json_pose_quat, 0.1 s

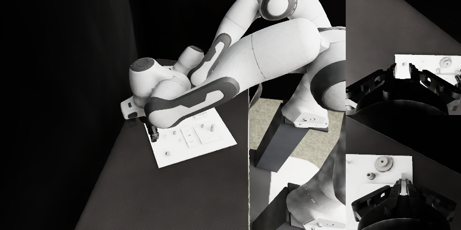R 701 -115 44, 46 34 -82, 60 -80 1, 11. L 624 204 187, -2 0 -100, 58 -81 -1, 32. Camera 407 676 890, 18 -63 -75, -96 -27 0
{"right": {"position": [0.701, -0.115, 0.044], "rotation": [0.091, -0.906, -0.300, -0.286], "gripper": 0.011}, "left": {"position": [0.624, 0.204, 0.187], "rotation": [0.004, -0.952, -0.306, 0.007], "gripper": 0.032}}

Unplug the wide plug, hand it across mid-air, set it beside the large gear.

{"right": {"position": [0.703, -0.115, 0.038], "rotation": [0.094, -0.905, -0.298, -0.289], "gripper": 0.000}, "left": {"position": [0.620, 0.208, 0.187], "rotation": [0.003, -0.954, -0.301, 0.002]}}
